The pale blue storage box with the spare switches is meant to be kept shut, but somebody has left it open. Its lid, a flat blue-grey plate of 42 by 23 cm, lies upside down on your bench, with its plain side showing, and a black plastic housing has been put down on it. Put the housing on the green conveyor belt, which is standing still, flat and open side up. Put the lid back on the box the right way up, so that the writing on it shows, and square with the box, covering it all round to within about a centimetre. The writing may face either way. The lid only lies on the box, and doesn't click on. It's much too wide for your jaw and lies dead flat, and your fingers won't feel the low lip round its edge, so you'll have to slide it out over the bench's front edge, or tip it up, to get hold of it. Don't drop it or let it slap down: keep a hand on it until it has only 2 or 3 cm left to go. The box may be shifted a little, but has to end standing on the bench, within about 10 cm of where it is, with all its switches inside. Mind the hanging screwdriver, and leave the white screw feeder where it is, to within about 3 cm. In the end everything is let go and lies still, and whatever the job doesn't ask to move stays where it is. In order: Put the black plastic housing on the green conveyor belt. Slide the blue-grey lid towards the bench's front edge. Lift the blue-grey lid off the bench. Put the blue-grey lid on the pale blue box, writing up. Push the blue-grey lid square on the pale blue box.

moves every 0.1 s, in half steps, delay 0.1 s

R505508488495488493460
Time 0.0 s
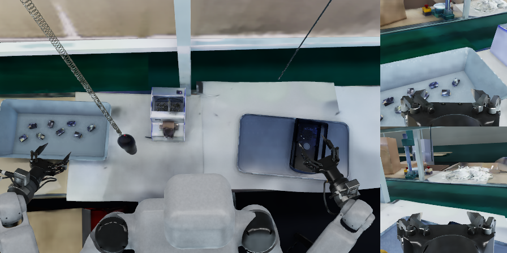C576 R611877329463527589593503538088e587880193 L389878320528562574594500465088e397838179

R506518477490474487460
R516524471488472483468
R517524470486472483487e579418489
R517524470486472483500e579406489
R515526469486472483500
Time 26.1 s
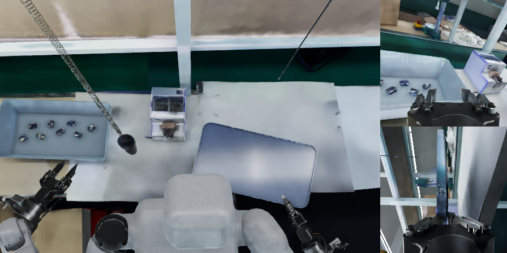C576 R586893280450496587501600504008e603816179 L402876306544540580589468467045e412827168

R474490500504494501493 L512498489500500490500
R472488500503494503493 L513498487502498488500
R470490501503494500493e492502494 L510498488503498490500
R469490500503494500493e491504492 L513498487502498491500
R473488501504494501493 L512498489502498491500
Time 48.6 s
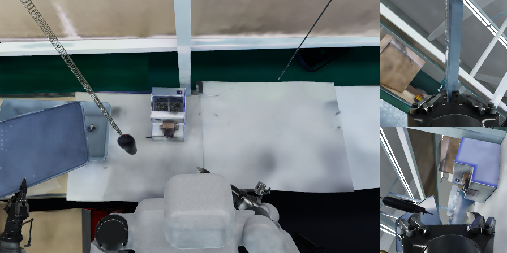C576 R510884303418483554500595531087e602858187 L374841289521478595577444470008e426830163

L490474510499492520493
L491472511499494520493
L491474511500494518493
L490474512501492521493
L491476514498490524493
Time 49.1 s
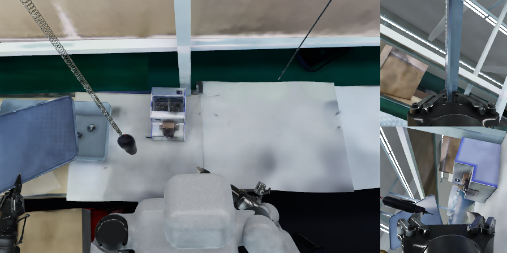C576 R510884303418483554500595531087e602858187 L372834292520482596587457474008e426830163

L491474514498490524493
L494482508500494516493
L494484511500494518493
L492482516500490526493
L493478515501490524493
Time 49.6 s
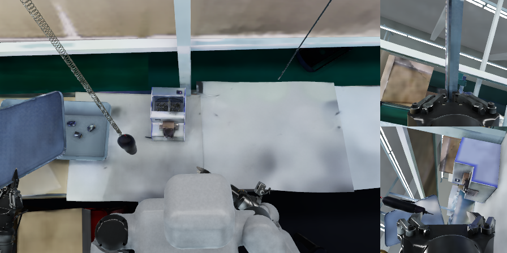C576 R510884303418483554500595531087e602858187 L371830295516486598595475481008e427829163

L494480516501490527493
L493482521499486533493e504492498
L497486513501492521493e503488500
L499492514499492523493
L492496519497486532493
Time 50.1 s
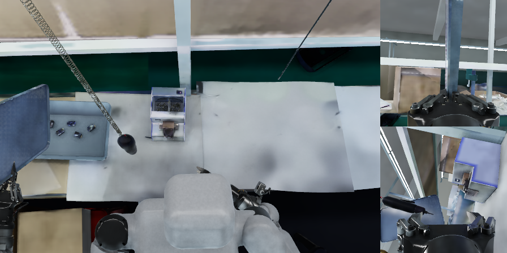C576 R510884303418483554500595531087e602858187 L370827300510489599599497489008e428828162

L497494523499486536493
L498498522498486537493
L498504522496486536493
L498508522498486537493
L499512520499488533493
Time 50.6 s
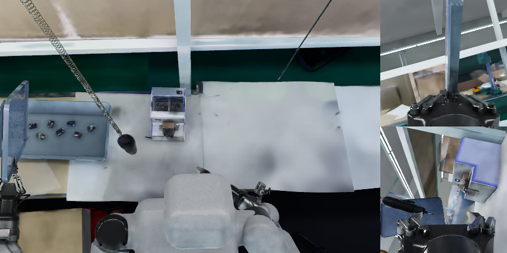C576 R510884303418483554500595531087e602858187 L369829305500495600595530501008e429828162

L500516518499490530493
L500510513498492522493
L498512512499492517493
L497518513498490524493
L500518513499492523493
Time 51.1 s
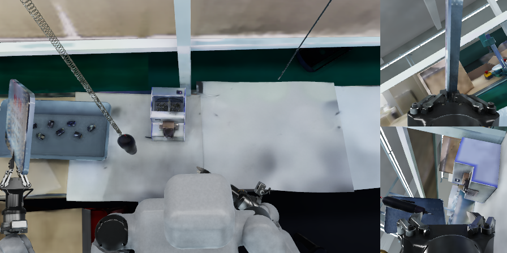C576 R510884303418483554500595531087e602858187 L369833310493497600585552507008e429831162

L501518511499492520493
L498520509498492522493
L501522508498492522493
L498512506500494513493
L501514506500494513493e500500500
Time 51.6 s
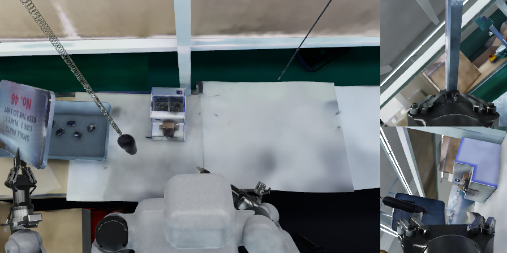C576 R510884303418483554500595531087e602858187 L370840313487498599572569510008e430836163

L498520506498492519493e500502500
L504526508498494519493
L499518507499494514493
L501518506499494514493
L502522504499494517493
